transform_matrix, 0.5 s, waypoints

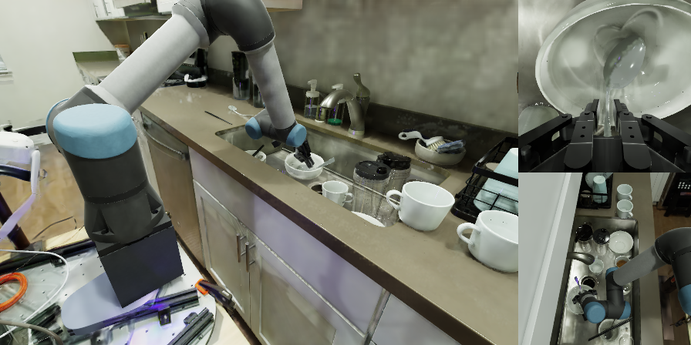R 693 82 -115, 32 -46 -83, 88 48 7, 18. Camera -41 -499 362, 54 68 -50, 78 -63 0
matrix: -0.361 0.876 0.319 0.693 0.747 0.476 -0.464 0.082 -0.559 0.071 -0.826 -0.115; gripper: 0.018

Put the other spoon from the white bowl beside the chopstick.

matrix: -0.358 0.876 0.324 0.703 0.746 0.477 -0.464 0.071 -0.561 0.076 -0.824 -0.138; gripper: 0.020
